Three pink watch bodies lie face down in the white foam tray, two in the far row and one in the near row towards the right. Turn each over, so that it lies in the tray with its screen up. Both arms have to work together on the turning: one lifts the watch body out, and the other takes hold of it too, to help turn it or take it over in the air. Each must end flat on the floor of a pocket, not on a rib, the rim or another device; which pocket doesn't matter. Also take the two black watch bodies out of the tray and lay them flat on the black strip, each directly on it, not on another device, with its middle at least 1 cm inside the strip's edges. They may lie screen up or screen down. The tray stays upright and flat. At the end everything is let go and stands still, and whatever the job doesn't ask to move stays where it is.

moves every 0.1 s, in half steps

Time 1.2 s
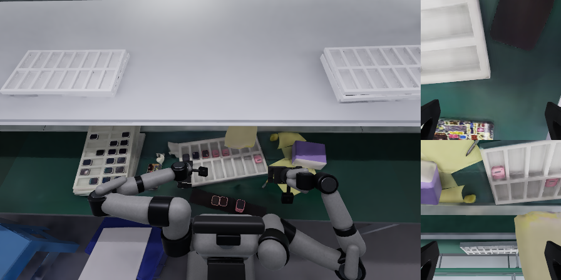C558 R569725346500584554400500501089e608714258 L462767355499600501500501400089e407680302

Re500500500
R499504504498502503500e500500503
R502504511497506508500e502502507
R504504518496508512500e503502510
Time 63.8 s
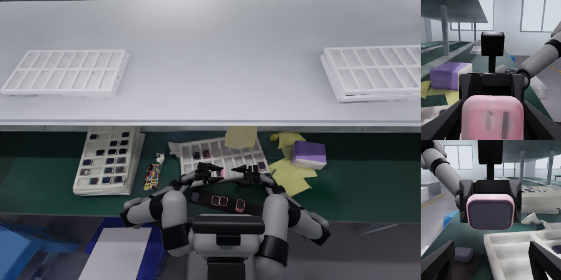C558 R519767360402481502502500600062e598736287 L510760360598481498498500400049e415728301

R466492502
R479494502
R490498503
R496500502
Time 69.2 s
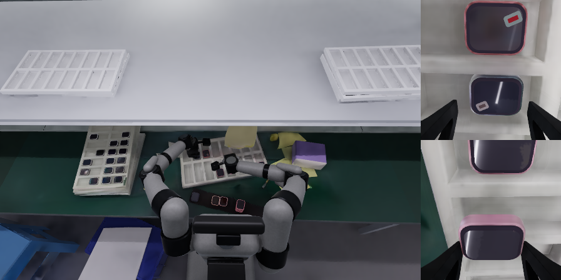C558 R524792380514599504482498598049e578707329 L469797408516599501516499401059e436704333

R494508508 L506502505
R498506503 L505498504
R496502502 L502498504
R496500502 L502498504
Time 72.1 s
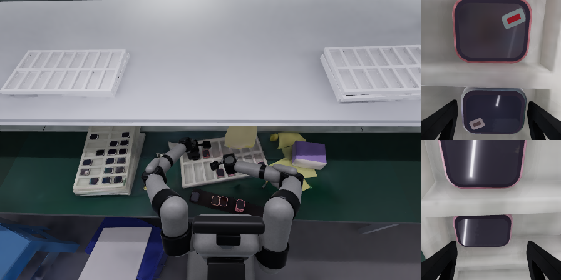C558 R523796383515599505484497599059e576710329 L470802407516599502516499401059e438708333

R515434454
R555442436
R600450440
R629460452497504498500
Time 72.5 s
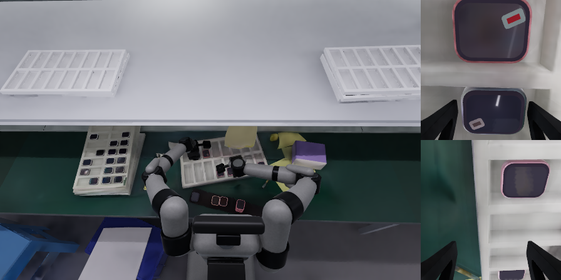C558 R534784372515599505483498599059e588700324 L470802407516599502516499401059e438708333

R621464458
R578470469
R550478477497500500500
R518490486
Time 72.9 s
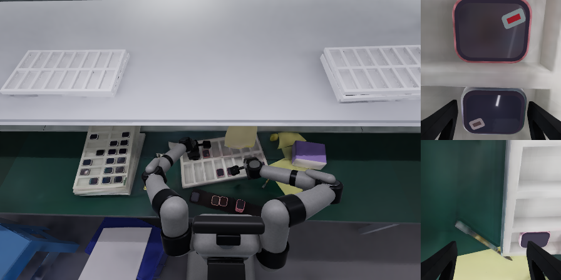C558 R549780367516599504484499599059e598691314 L470802407516599502516499401059e438708333

R504496491
R499500494
R498500496
R498500496
R499500494
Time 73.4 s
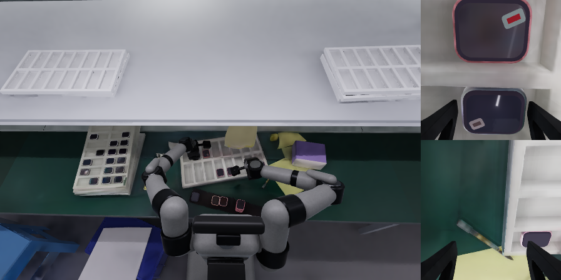C558 R549779367515599503484499599059e599691314 L470802407516599502516499401059e438708333

R498500496
hold
hold
hold
L500500500501500498460
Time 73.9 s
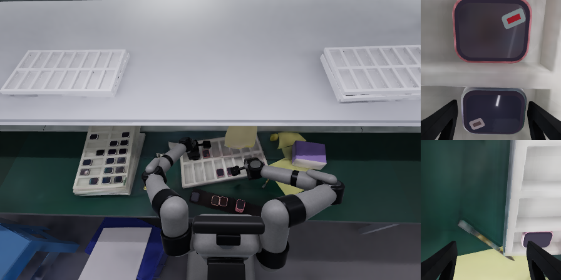C558 R549779366515599503484500599059e599691313 L470802407516599502516499401054e438708333

L500500500501500498460
L501500498500500500460
L498500499500500500460
L498500499500500500460
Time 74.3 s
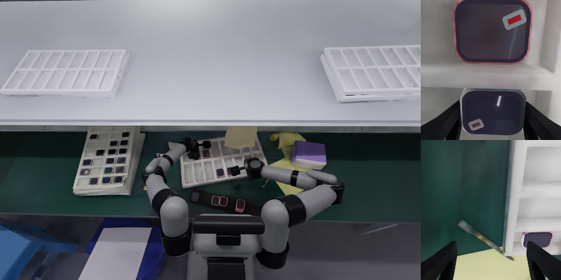C558 R549779366515599503484500599059e599691313 L470803407517599502516500401049e437708333

L496484499
L490470500
L487450500500498503490
L487436500
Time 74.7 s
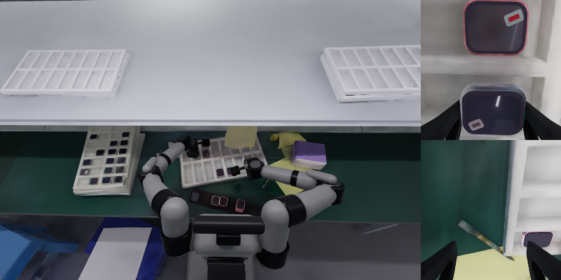C558 R549779366515599503484500599059e599691313 L469796408516599503516501401049e434704332

L505448456499508502490
L518464413499516502490
L525488376499522502490
L521496368498522503490
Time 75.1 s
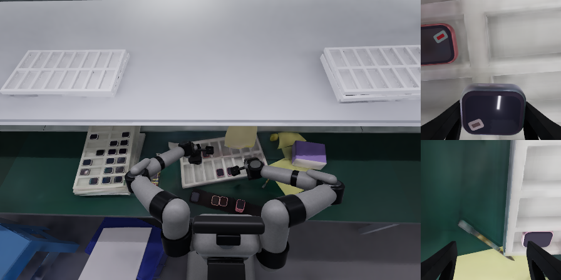C558 R549779366515599503484500599059e599691313 L475790389517599501503500400049e425696326

L522494367498524503490
L527490370500524503490
L528492369502524501490
L530496367502524501490
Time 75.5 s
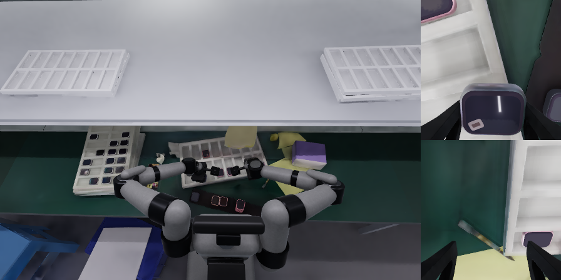C558 R549779366515599503484500599059e599691313 L482789362516599497485500401049e418691319

L520504377500518503490
L514510385502512501490e480506473
L506514415e484514478
L503518432497502500490
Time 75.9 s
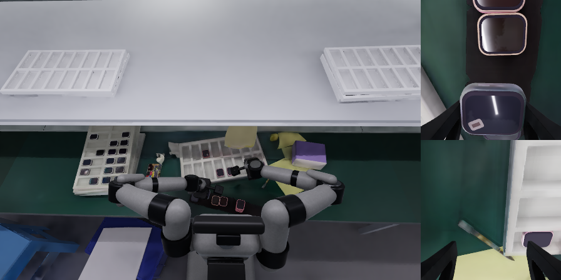C558 R549779366515599503484500599059e599691313 L485791342516599497477500403049e415691314

L498524469
L500526490
L500526500
L502526501
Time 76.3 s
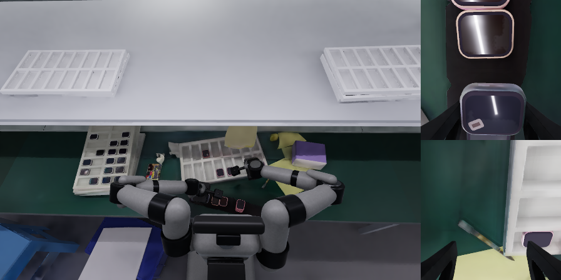C558 R549779366515599503484500599059e599691313 L484795339514599496478499402049e415694314

L502516501
L504506498
hold
hold
L503512500
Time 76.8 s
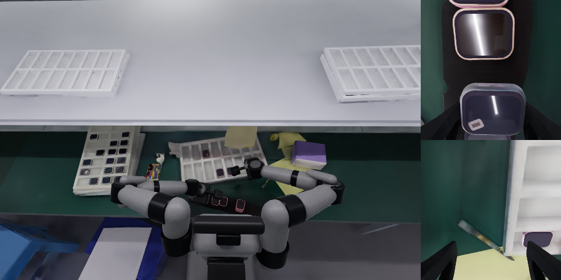C558 R549779366515599503484500599059e599691313 L484797339515599496478499403049e416695314

L504524498
L501530498500502503490
L500528500
L502516501
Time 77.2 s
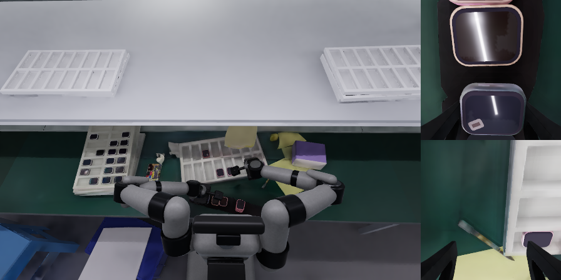C558 R549779366515599503484500599059e599691313 L484802340513599496477500403049e417698316

L500508497
L503502500502500501516
L503502500502500501516
L502502497500500500515
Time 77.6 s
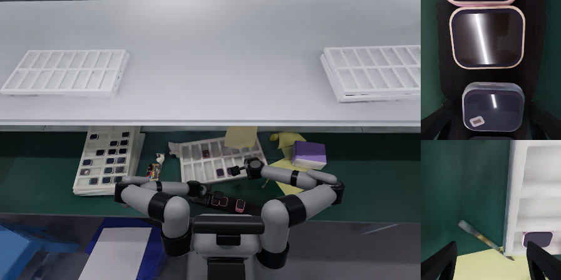C558 R549779366515599503484500599059e599691313 L485802340514599497477500403062e417699316

hold
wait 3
L496486502
L492472504
L490448503500500503500
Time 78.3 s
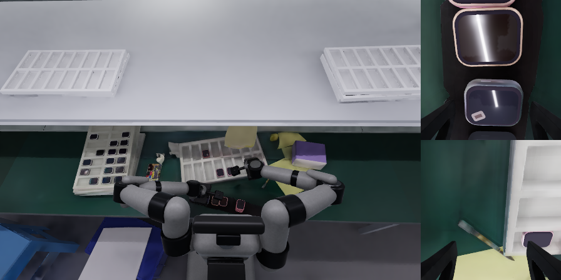C558 R549779366515599503484500599059e599691313 L485799340513599498477501403063e416696315

L489434502
L488422499
L482420501
L484438498
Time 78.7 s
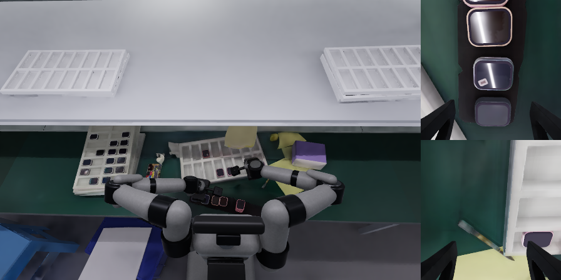C558 R549779366515599503484500599059e599691313 L483784340513599498476501403063e414686312

L492458494496498499500
L497482490
L498492496
L501496498
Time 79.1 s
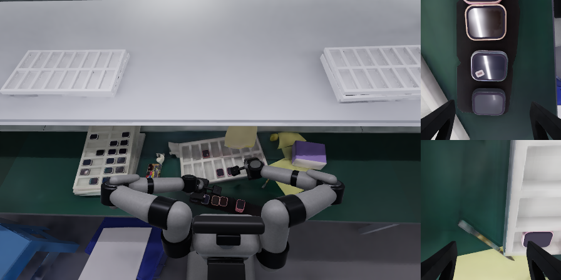C558 R549779366515599503484500599059e599691313 L482781339513599496477499403063e413683310

hold
hold
hold
hold
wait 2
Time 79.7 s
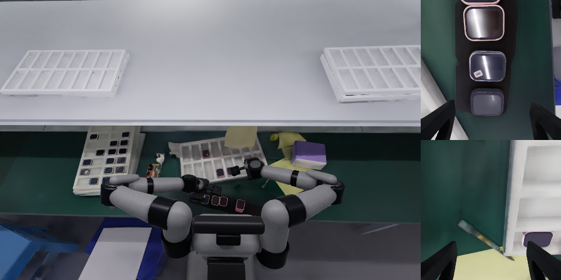C558 R549779366515599503484500599059e599691313 L482781339513599496477499403063e413683310

hold
hold
hold
hold
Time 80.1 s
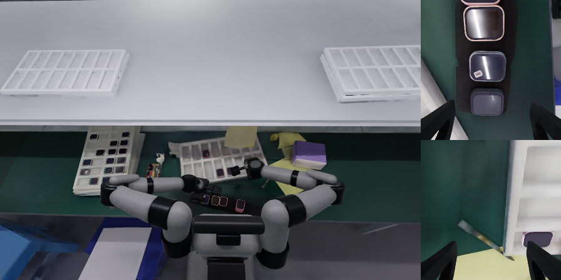C558 R549779366515599503484500599059e599691313 L482781339513599496477499403063e413683310

hold
hold
hold
hold
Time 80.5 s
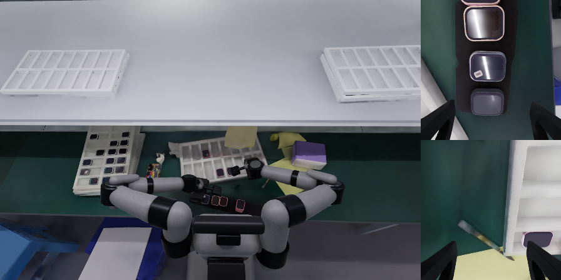C558 R549779366515599503484500599059e599691313 L482781339513599496477499403063e413683310

hold
hold
hold
hold
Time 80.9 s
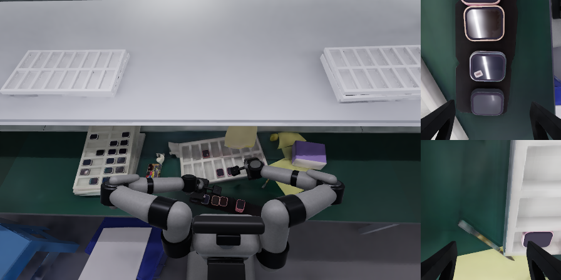C558 R549779366515599503484500599059e599691313 L482781339513599496477499403063e413683310

done
